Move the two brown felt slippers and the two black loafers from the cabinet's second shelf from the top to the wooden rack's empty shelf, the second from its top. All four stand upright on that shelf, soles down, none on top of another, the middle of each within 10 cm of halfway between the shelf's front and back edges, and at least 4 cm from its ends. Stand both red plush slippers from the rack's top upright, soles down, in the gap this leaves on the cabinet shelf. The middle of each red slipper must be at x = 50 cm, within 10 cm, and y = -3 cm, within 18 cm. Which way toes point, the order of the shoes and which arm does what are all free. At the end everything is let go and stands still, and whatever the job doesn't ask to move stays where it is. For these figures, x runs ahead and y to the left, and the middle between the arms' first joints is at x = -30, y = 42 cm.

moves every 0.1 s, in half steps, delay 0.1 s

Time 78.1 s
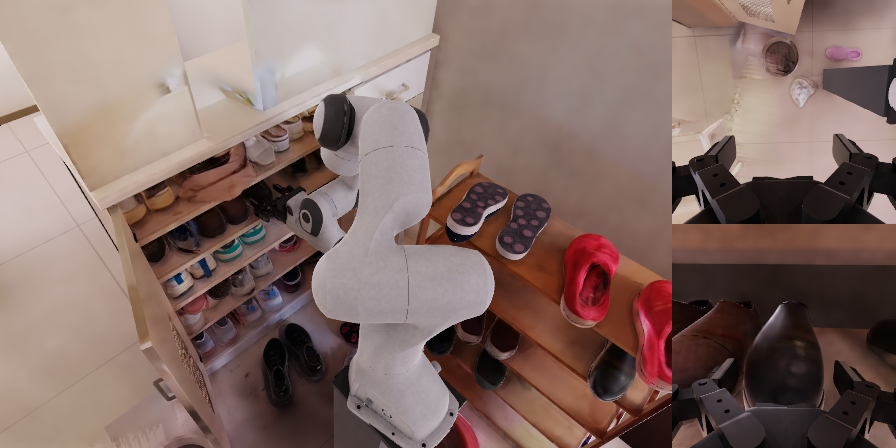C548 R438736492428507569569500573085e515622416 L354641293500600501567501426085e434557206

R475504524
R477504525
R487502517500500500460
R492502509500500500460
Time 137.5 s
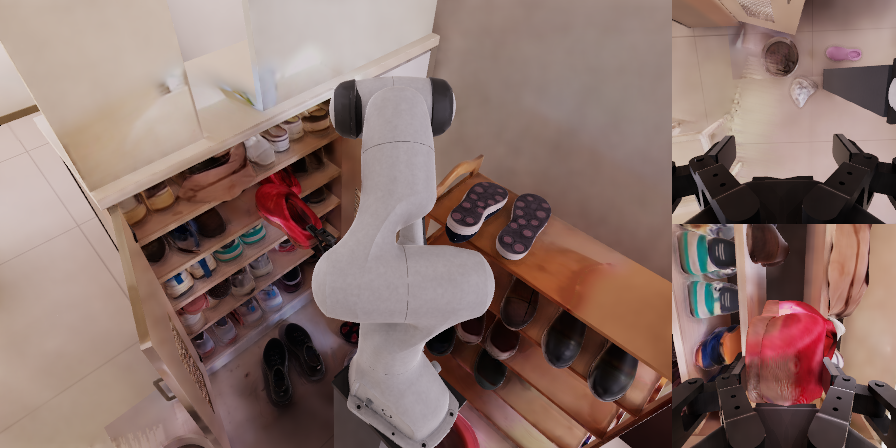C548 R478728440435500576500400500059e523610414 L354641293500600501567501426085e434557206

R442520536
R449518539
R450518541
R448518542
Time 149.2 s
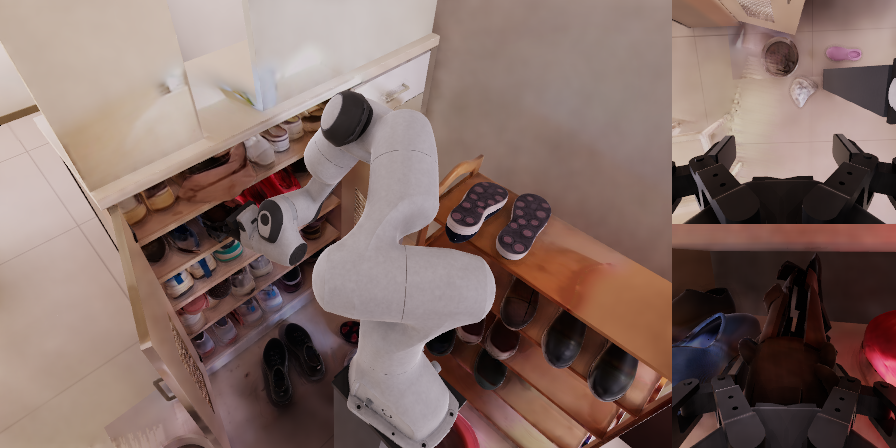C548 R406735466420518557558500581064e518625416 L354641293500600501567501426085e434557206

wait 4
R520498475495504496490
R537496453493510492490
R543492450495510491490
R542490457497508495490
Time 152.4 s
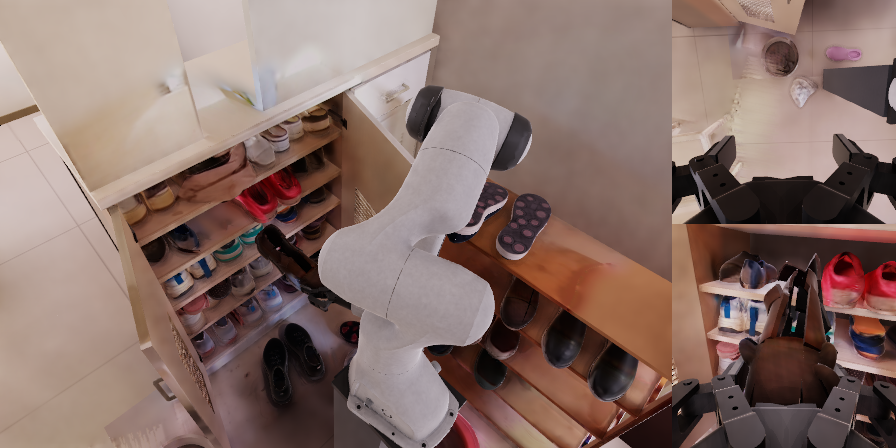C548 R481744416419523555555493583064e558616407 L354641293500600501567501426085e434557206

R571514482504508500490
R568514481504510500490
R567514480503510498490
R570512480503512498490
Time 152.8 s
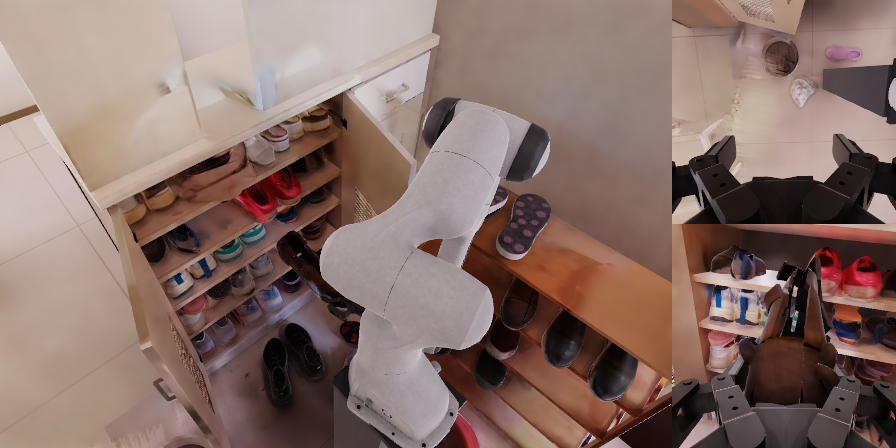C548 R495747411423522560560490580064e565620404 L354641293500600501567501426085e434557206

R568510481504512500490
R568512477504512500490e524522486
R568510474503512498490e523520484
R567508475503512498490
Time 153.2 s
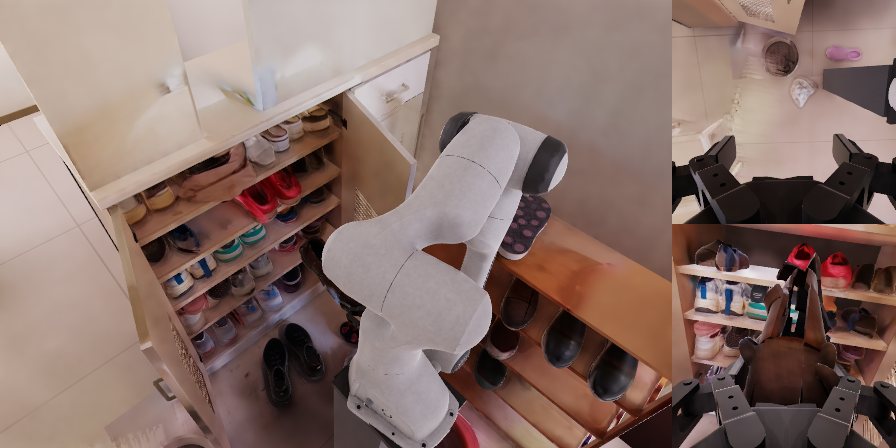C548 R509749407429522567567488574064e572623399 L354641293500600501567501426085e434557206

R567506475503514498490
R569506472505516497490
R567504468505516497490
R565500469503516498490
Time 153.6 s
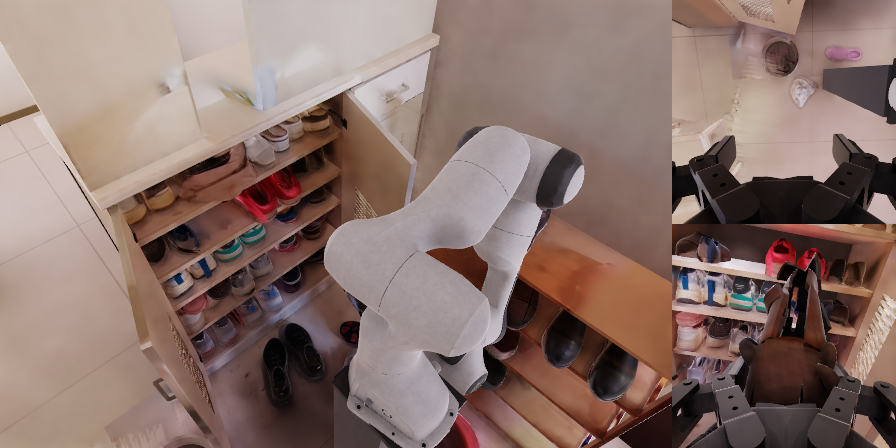C548 R522751401437521575574485566064e579626394 L354641293500600501567501426085e434557206

R566500471502516496490
R566498471502516496490
R570496473502518499490
R571498475502520499490
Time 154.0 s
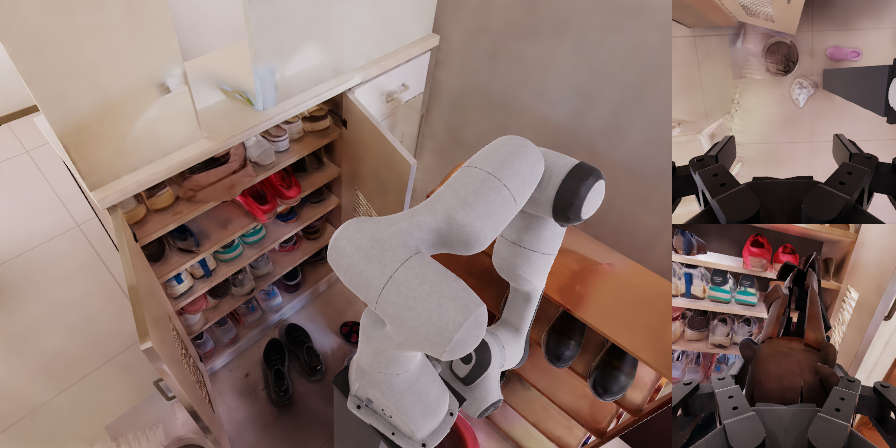C548 R535751395448521583581482556064e586628387 L354641293500600501567501426085e434557206

R572496477502520496490e520508475
R572496484501520497490e515506478
R574498492501522497490
R574498496502522499490
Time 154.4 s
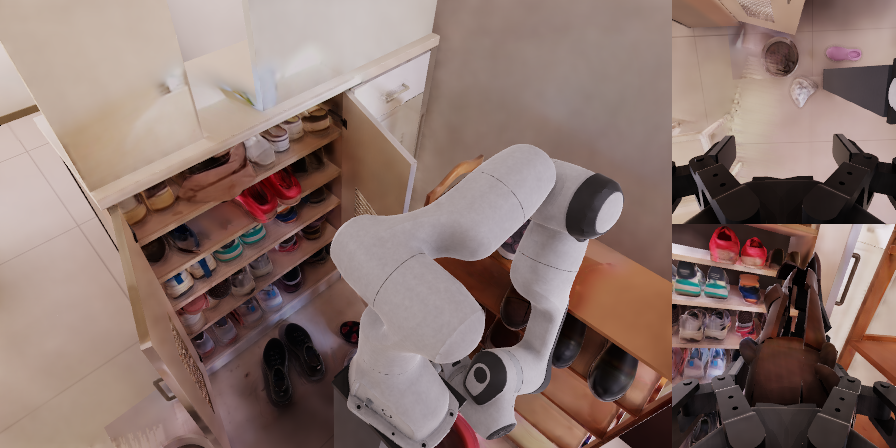C548 R550750391462521590588481542064e591629380 L354641293500600501567501426085e434557206

R575496502502524499490
R578496510499524498490
R572496521499522498490
R567494535499522498490
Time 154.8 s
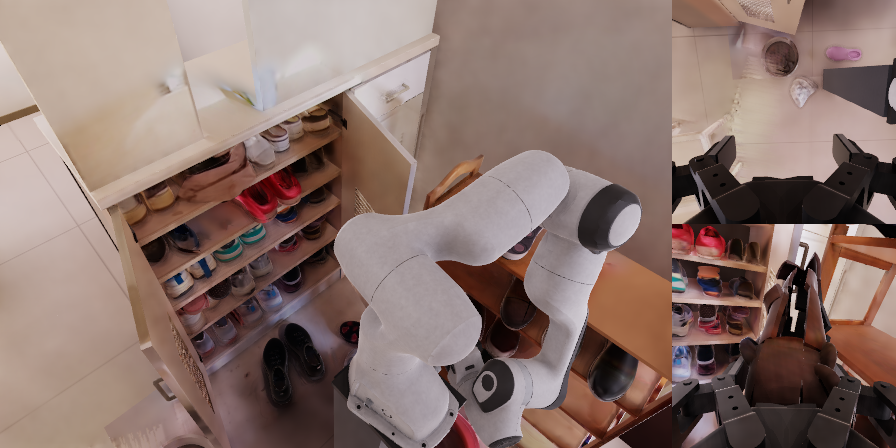C548 R565750391478521595594480526064e594628375 L354641293500600501567501426085e434557206

R565496541499522498490
R561496541499522498490
R559494547499520498490
R555494551499520498490e488476516
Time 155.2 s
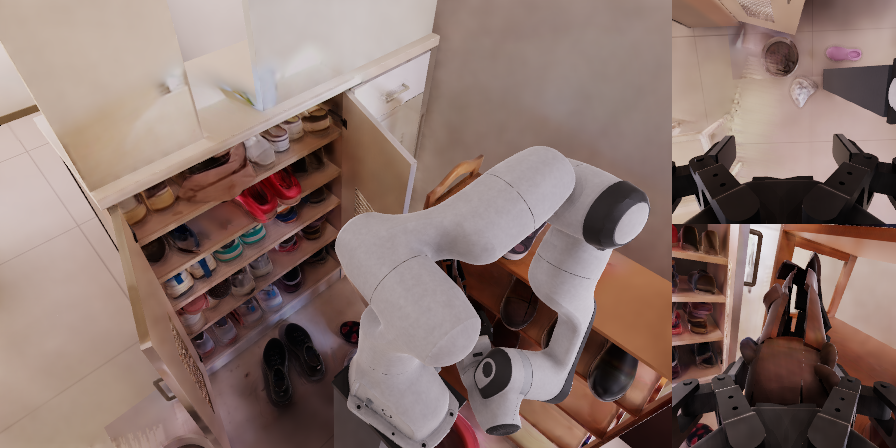C548 R578749401495521598597479509064e594623374 L354641293500600501567501426085e434557206

R550496554496520498490e486476520
R547496556496518498490
R544494560499518498490
R548492558499518498490
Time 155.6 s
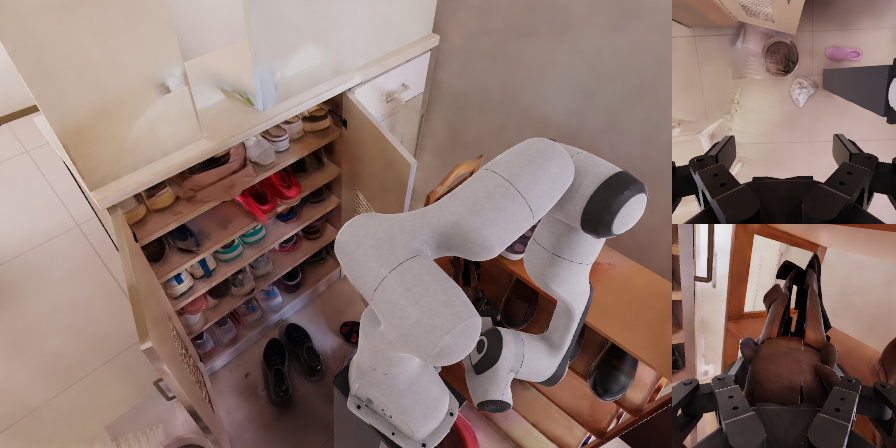C548 R588749412509522597597478496064e592619376 L354641293500600501567501426085e434557206

R528498532499510498490
R523498528499508498490
R528498528500510500490
R529496539500510500490
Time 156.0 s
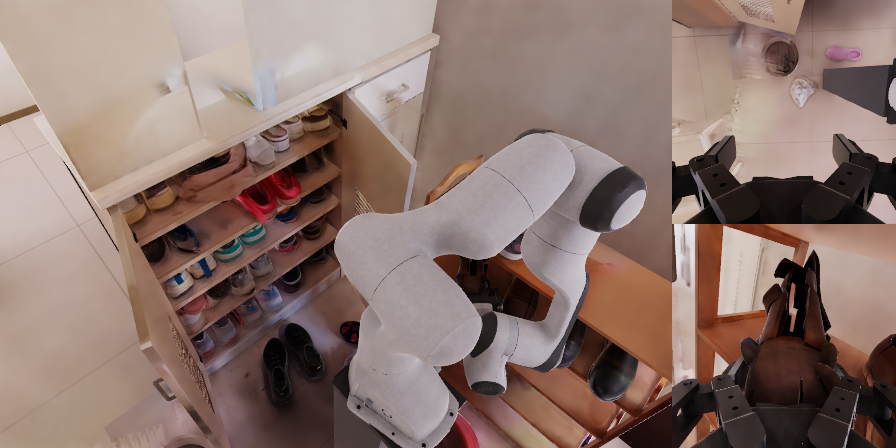C548 R592749418515522596597477490064e591617377 L354641293500600501567501426085e434557206

R522496534499506498490
R520498523499506498490
R514498513
R510504510503502498486
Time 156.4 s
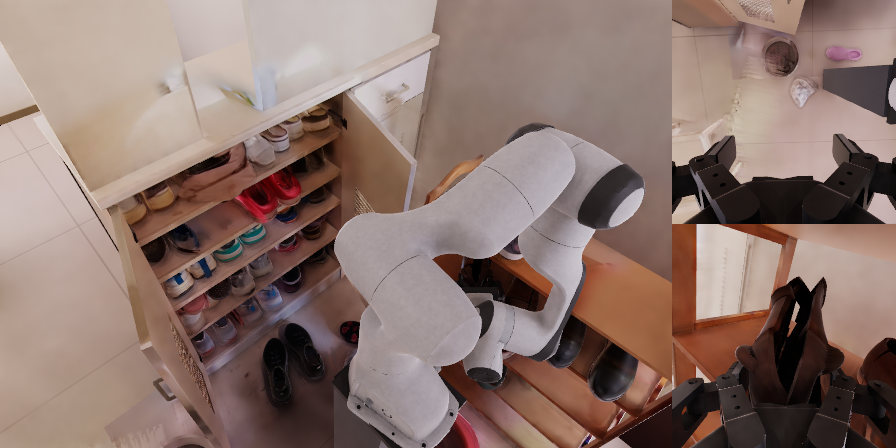C548 R595749424520523595596477485059e591616378 L354641293500600501567501426085e434557206

R509506508506502499486
R509510511506502499486
R509508508e498516508
R509504508503502498490
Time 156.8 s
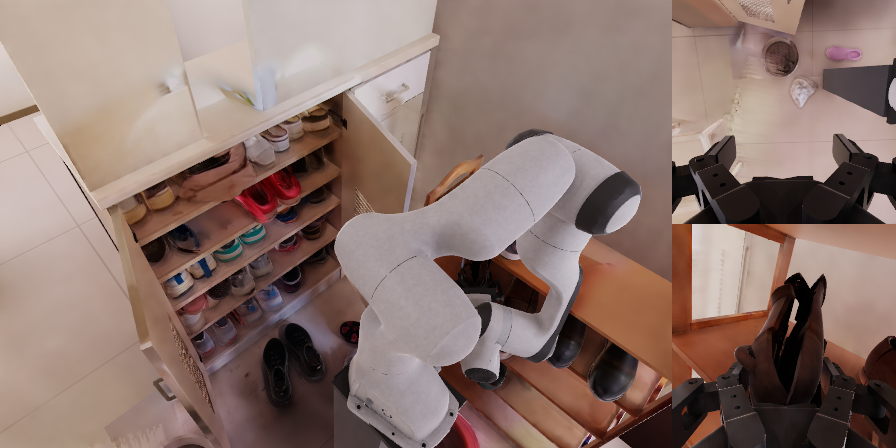C548 R596750426521520596596477484059e591619378 L354641293500600501567501426085e434557206

R507504508506502499490
R504504502503500498526
R506502499502500499526
R509496499500500500526
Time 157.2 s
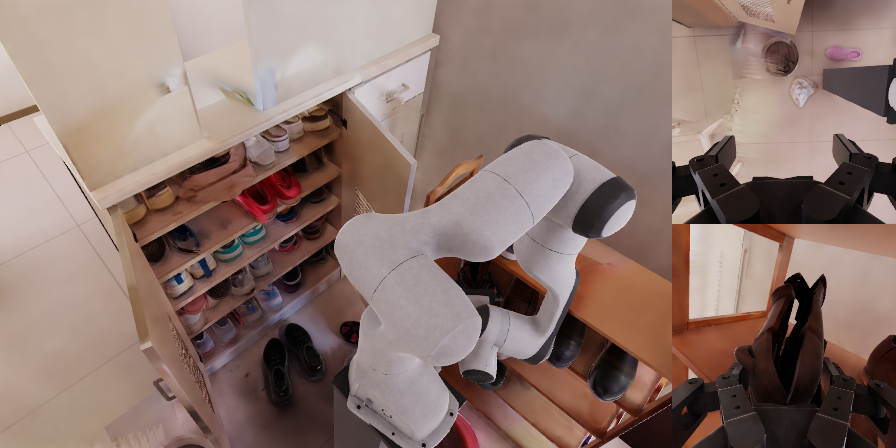C548 R596752427522518596596477483063e591622379 L354641293500600501567501426085e434557206

R506496499500500500518
R504496500499500498509
R504496500
R504496500
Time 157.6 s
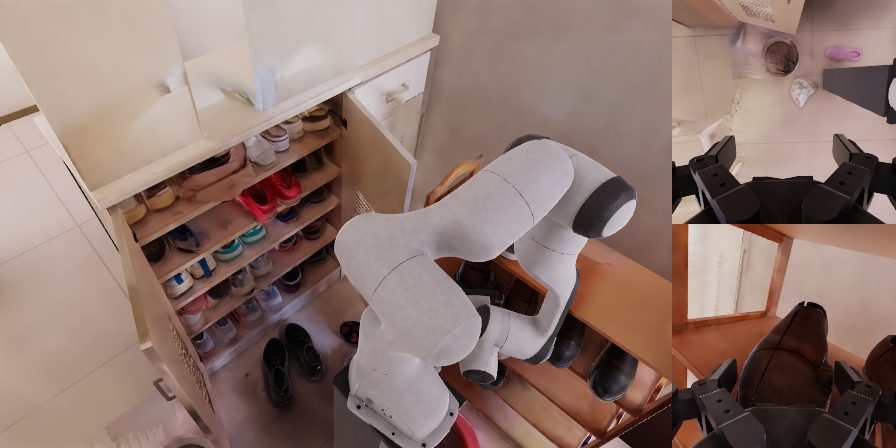C548 R596751426522518596596476483085e591622378 L354641293500600501567501426085e434557206

hold
hold
hold
hold
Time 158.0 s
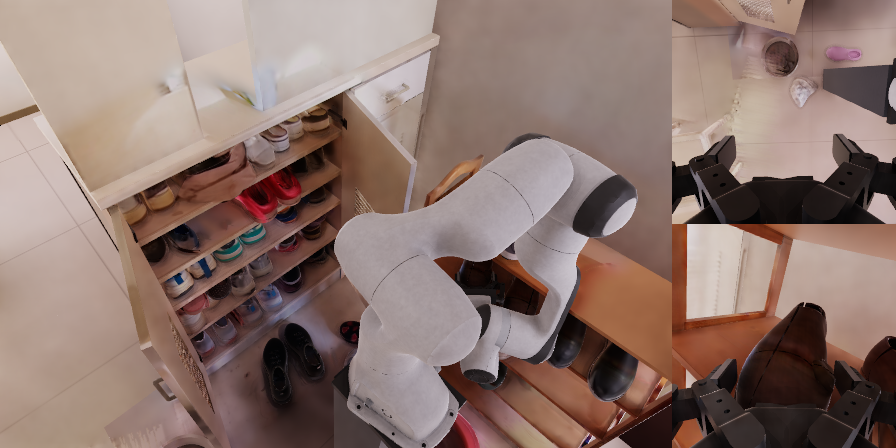C548 R597751426522518596596476483085e591621379 L354641293500600501567501426085e434557206

hold
hold
hold
hold
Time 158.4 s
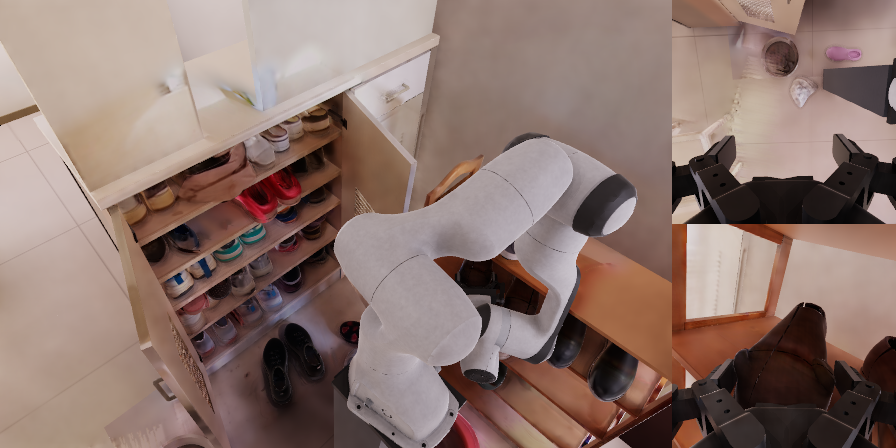C548 R597751426522518596596476483085e591621379 L354641293500600501567501426085e434557206

hold
hold
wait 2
R495502471
R487504443
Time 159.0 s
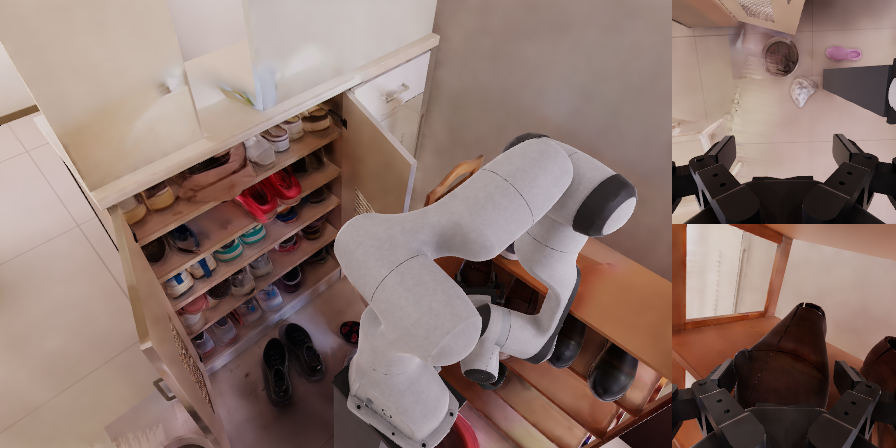C548 R597751426522518596596476483085e591622378 L354641293500600501567501426085e434557206

R487502443
R488502451503500505500
R489502460503500510500
R488502456503502510500
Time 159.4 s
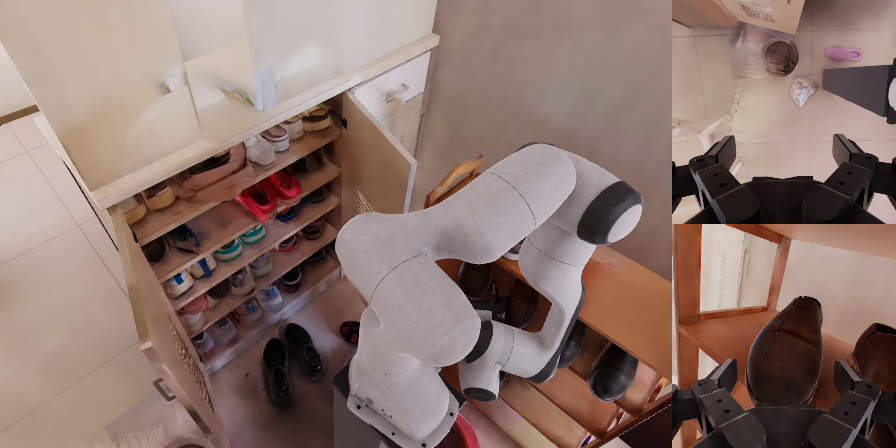C548 R595752415522518596596479482085e593623376 L354641293500600501567501426085e434557206

R491500461505502509500
R494502478503500505500
R497502483502500508500
R494502485504502514500
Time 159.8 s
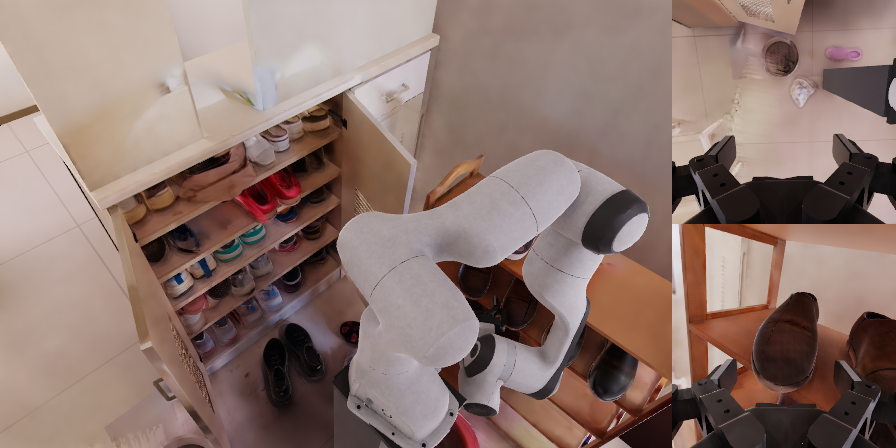C548 R593752408522518596597485481085e595625372 L354641293500600501567501426085e434557206

R493500481504502514500
R496500481503502510500
R495500484503502510500
R495502491504502507500
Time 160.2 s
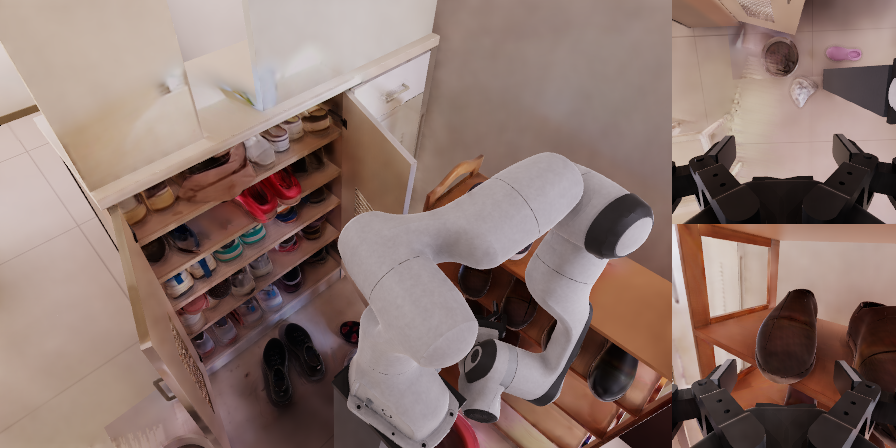C548 R592752405522518596598495479085e596626371 L354641293500600501567501426085e434557206

R495502491504500507500
R497502490502500508500
R499500491
hold
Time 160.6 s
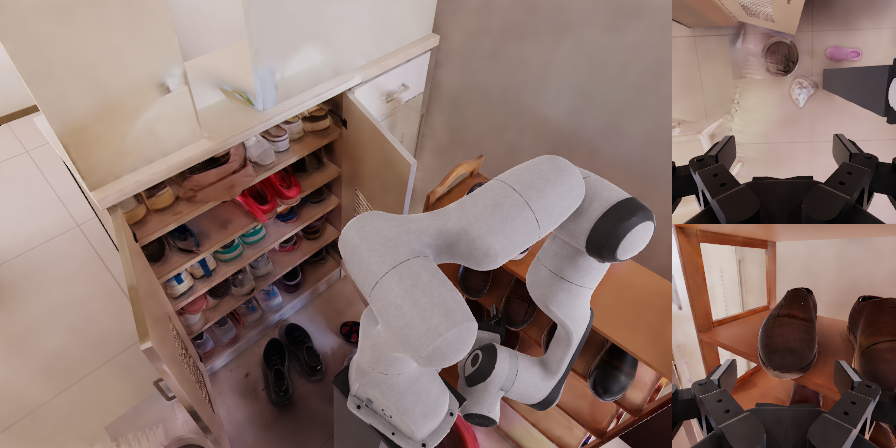C548 R592752403521518596598500478085e597626370 L354641293500600501567501426085e434557206

hold
hold
hold
hold
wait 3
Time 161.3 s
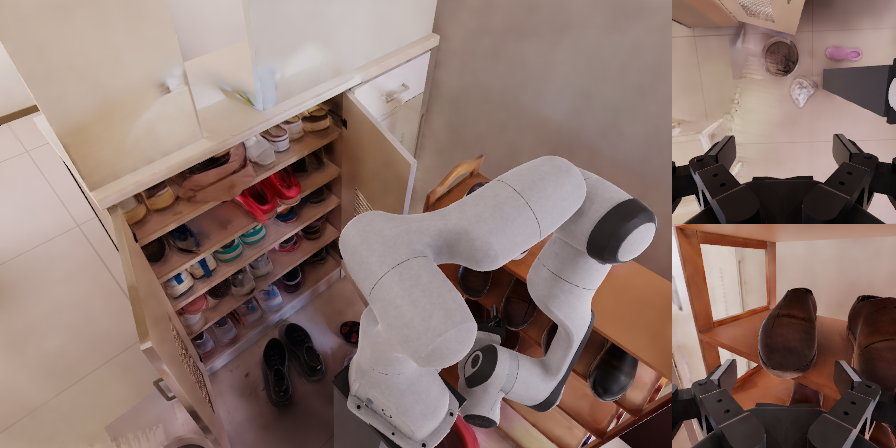C548 R592752403521518596598500478085e597626369 L354641293500600501567501426085e434557206

hold
hold
hold
hold
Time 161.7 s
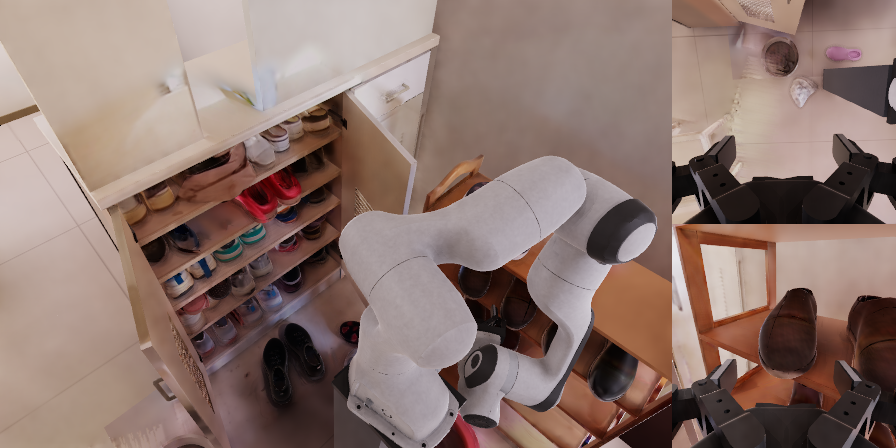C548 R592752403521518596598500478085e597626369 L354641293500600501567501426085e434557206

hold
hold
hold
hold
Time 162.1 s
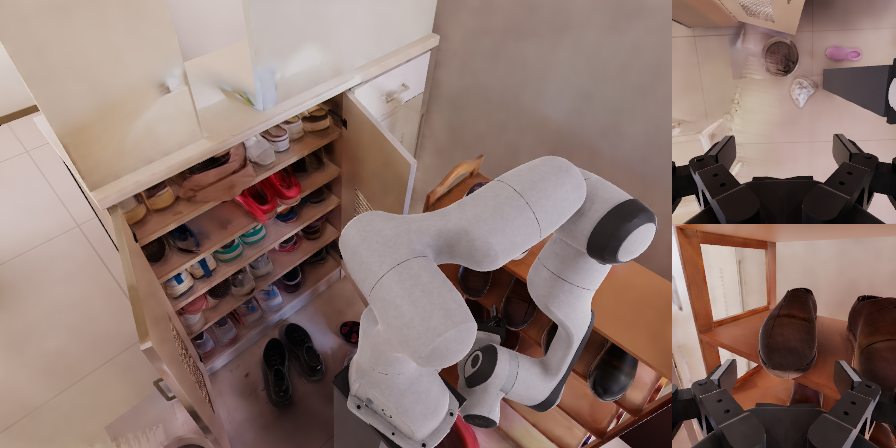C548 R592752403521518596598500478085e597626369 L354641293500600501567501426085e434557206

hold
hold
hold
hold
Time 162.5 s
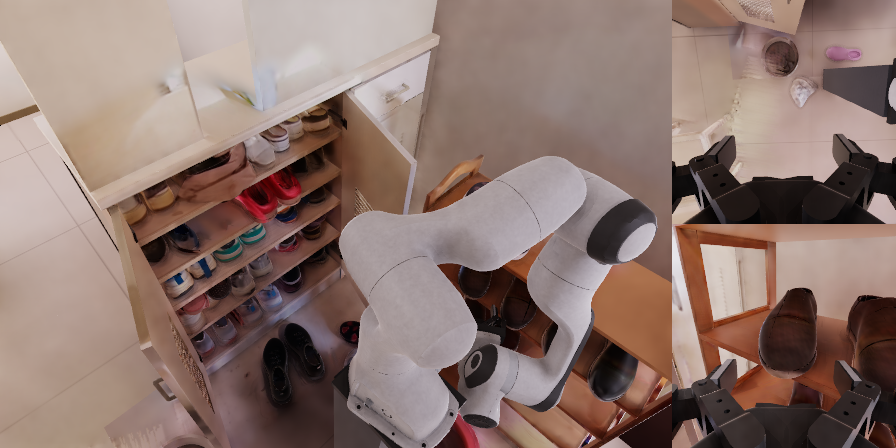C548 R592752403521518596598500478085e597626369 L354641293500600501567501426085e434557206

done
